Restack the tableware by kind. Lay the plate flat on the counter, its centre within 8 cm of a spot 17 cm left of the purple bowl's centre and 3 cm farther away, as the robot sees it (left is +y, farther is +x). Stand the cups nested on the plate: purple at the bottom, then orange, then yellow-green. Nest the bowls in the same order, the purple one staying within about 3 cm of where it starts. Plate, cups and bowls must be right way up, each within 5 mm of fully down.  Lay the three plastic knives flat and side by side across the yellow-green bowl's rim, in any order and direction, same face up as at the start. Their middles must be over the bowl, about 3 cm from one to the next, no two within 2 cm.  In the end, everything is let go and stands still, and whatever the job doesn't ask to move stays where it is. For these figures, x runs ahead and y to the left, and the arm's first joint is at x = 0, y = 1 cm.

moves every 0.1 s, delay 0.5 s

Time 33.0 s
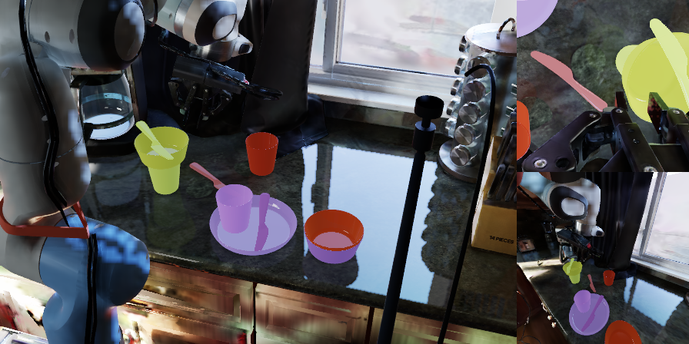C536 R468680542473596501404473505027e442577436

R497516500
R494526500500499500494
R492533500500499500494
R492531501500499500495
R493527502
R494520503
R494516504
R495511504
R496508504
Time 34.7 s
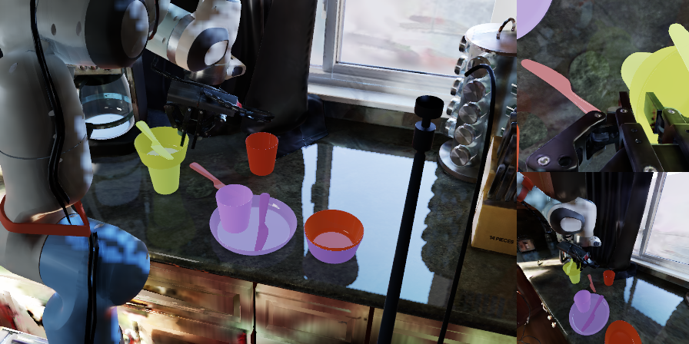C536 R465693541475597501403475505021e442578439

R501498502
R500498502
hold
hold
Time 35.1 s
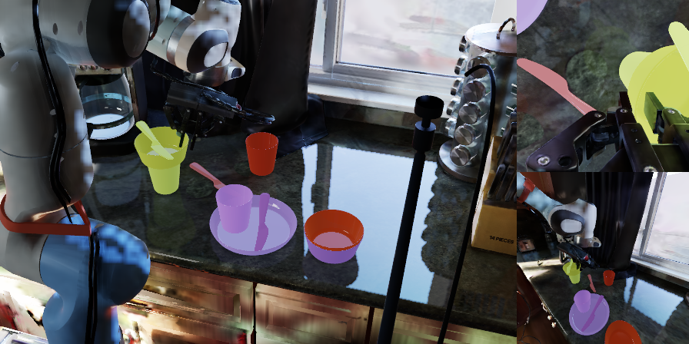C536 R464694541474597501404474505021e442578439

hold
hold
hold
hold
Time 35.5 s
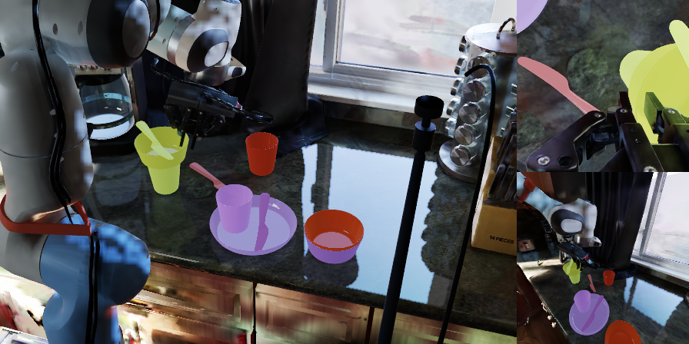C536 R465693542474597502404474504021e442578439

hold
R500500499499500501480
R500500499499500501480
R500500499500500501484
R500499499500500500494
R502491498
R503483497
